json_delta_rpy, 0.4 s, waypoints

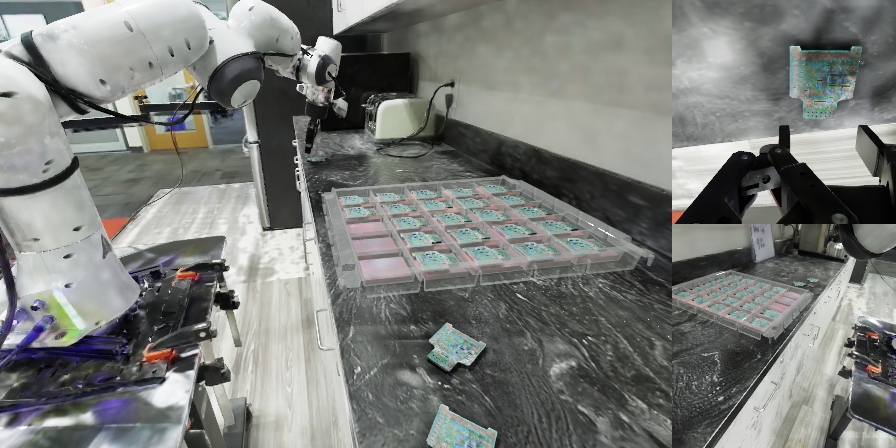R 471 629 47, -23 15 -96, -27 -96 -8, 55. Camera 334 -521 324, 17 88 -45, 98 -21 -3

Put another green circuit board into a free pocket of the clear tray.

{"arm": {"position": {"x": -2.4, "y": 0.8, "z": -33.1}, "rotation": {"roll": 0.1, "pitch": 0.6, "yaw": -0.2}}}
